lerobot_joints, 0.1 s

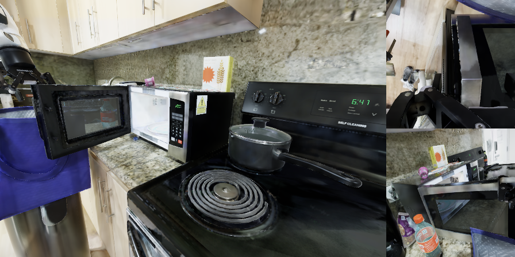R joints -7 -10 59 -121 -19 100 128, 349 301 235, 19 -48 -86, 94 35 1, 79. Camera 318 -464 313, 71 65 -27, 68 -73 6
{"j1.pos": -7.2, "j2.pos": -9.7, "j3.pos": 59.2, "j4.pos": -121.3, "j5.pos": -19.3, "j6.pos": 100.3, "j7.pos": 127.6, "grip.pos": 91}

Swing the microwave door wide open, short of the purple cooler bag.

{"j1.pos": -6.1, "j2.pos": -11.3, "j3.pos": 58.6, "j4.pos": -115.1, "j5.pos": -16.9, "j6.pos": 94.1, "j7.pos": 124.5, "grip.pos": 100}
